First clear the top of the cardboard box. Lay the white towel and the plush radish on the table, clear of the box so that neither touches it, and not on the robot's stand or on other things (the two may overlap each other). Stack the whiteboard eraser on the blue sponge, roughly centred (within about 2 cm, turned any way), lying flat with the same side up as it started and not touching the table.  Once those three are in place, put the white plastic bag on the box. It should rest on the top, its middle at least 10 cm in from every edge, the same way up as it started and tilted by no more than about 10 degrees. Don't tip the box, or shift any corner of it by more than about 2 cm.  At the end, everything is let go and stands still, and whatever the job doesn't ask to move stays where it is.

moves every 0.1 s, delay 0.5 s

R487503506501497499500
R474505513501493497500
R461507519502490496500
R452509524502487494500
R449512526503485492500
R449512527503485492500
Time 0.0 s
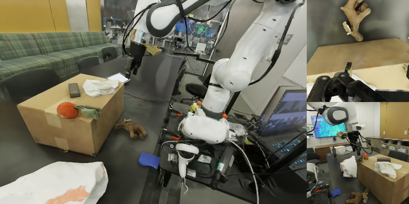C532 R474563405485599494474490404088e590451391

R448512527504484492500
R449511528504484492500
R449509528504484492500
R449508528503484494500
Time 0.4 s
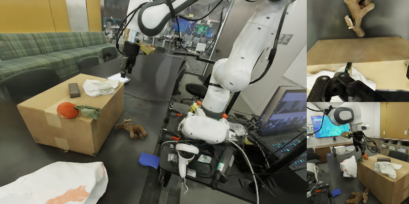C532 R464564409488599495483493402088e580452393

R448508528502484495500
R451508527502484496500
R463506522502488497500
R468505519501490498500
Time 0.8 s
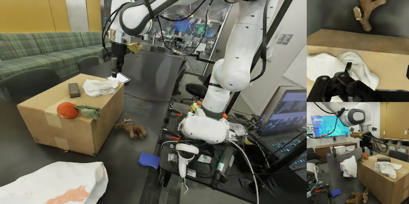C532 R451568415496600498498498400088e563456397

R472502516501491498500
R475500516500492498500
R478499515500493499500
R481500513500494499500
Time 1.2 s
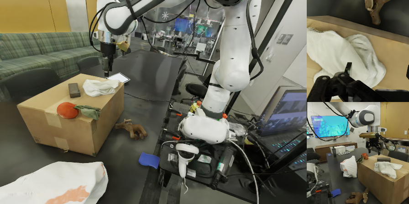C532 R438571421499600499511500401088e550461400

R484500511500496499500
R486499509500497499500
R487499508
R488498508
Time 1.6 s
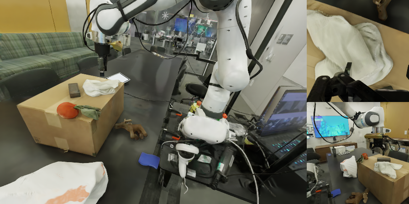C532 R431572425499600500518500402088e544466402

R489499509
R491498508
R494498507
R496497506
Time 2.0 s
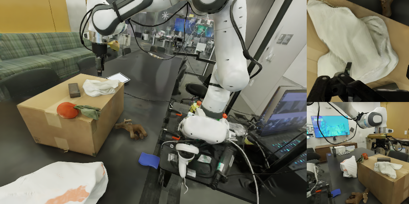C532 R428573426499600499520500402088e540469403

R498497505
R499496505
R499496504
R499497504
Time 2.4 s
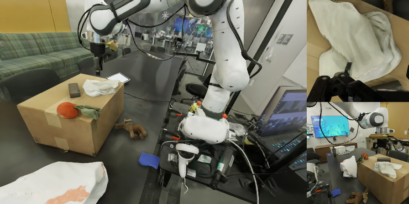C532 R425573427499600499520500402088e538470403

R499498503
hold
hold
hold
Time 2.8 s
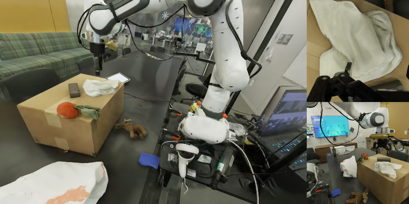C532 R425573428500600499521499402088e538471404

hold
hold
hold
R497513504500501500472
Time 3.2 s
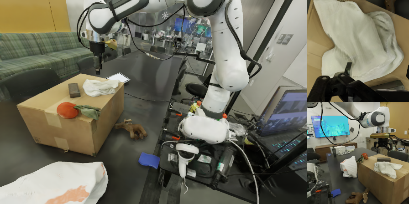C532 R425572429500600500522500402088e537471404

R495526510500501500472
R493536514500502500475
R491533514501502501486
R490531511
R490525506
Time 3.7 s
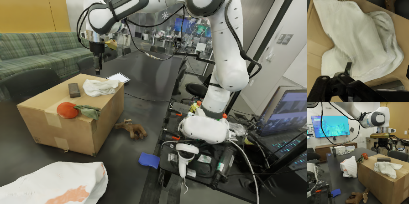C532 R425573429500600500522499402084e536472404

R492521503
R493518503
R494515503
R494512503
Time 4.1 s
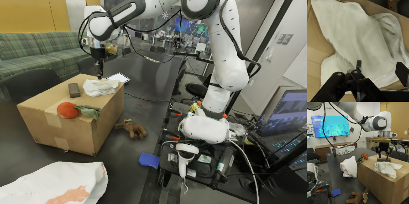C532 R425582432503600499520499402060e534475406

R495511503
R495511503
R495511503
R496510503
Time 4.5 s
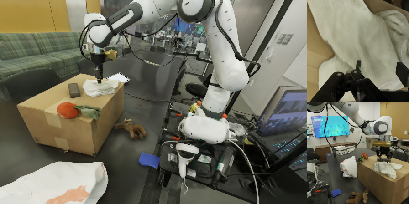C532 R424588432503600499520499402060e531478407

R496507503
R496504503
R496502503
R496501503
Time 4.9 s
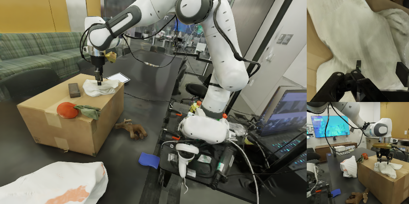C532 R424591432503600499520499402060e530479407

R496501503
R498501502
R500502502
R502502501
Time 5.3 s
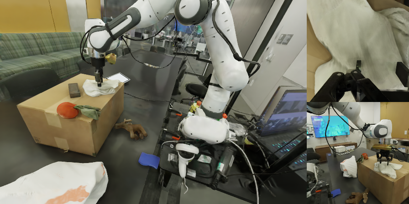C532 R424593432503600499520499402060e529480407

R502501501
R502500500
R502499499
R501499499
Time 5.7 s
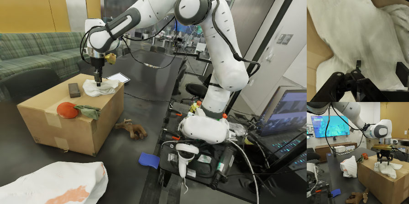C532 R422593433500600500520500402060e529480407

R501499498
R501498498
R501498499
R501498499
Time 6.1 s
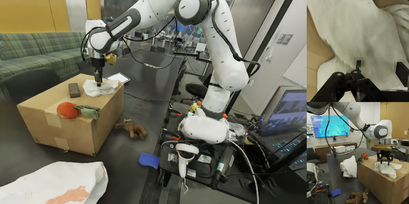C532 R422593433500600500520500402060e529480407

R501498499
R501498499
R501498500
R501498500
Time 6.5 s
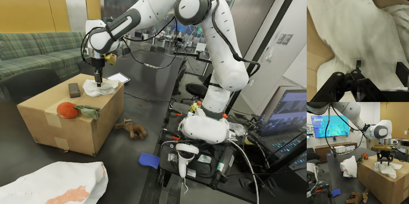C532 R422594433500600500520500402060e529480407

hold
hold
hold
hold
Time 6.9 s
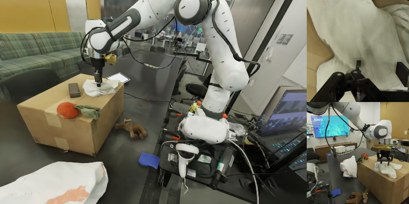C532 R422593433500600500520500402060e529480407

R501501500499500500460
R501500500500500500460
R500500500500500500460
R500500500500500500460
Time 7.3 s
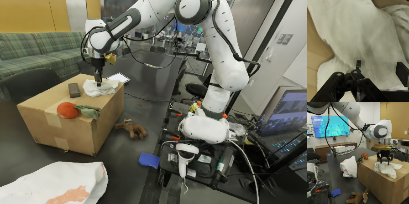C532 R422593433500600500520500402060e530479407

R500500500500500500463
R500500500500500500473
R500500500500500500483
R500500500500500500486
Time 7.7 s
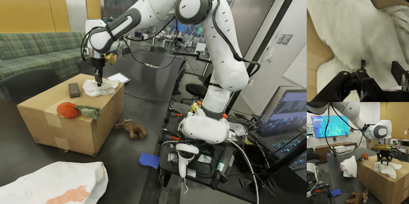C532 R423593433500600500520500402036e530479407

R500500500500500500486
R500500500500500500486
hold
hold
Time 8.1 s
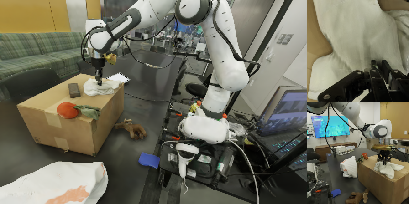C532 R423593433500600500520500402014e530479407

R500478500
R500455500
R501435500
R502423500
R519430505499501499490
R536442511499503498490
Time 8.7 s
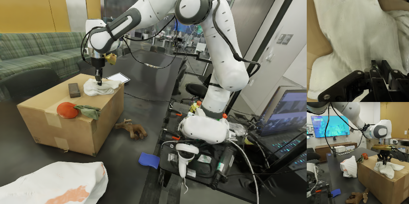C532 R423593433500600500520500402014e531478407

R547464514498505498490
R554480515498506498490
R555489513498506498490
R554495511498506499490
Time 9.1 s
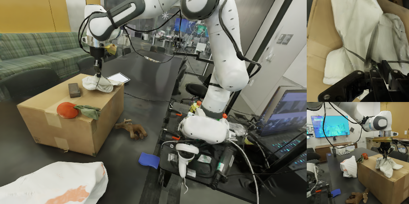C532 R423573434499600501519501402014e536472405

R551498510498506500490
R549499510498506501490
R548503510498506502490
R547505510498506502490
